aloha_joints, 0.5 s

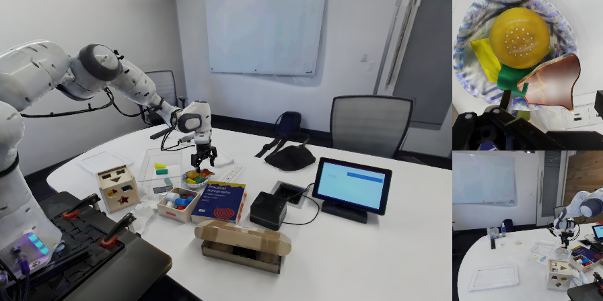R joints 21 70 -30 -78 38 134 81, 686 -38 74, -6 -3 -100, 97 -23 -5, 88. Camera -60 -638 660, 75 48 -45, 52 -85 -4
[0.365, 1.214, -0.528, -1.363, 0.669, 2.341, 1.406, 1.00]

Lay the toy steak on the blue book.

[0.339, 1.264, -0.503, -1.315, 0.686, 2.363, 1.404, 1.00]
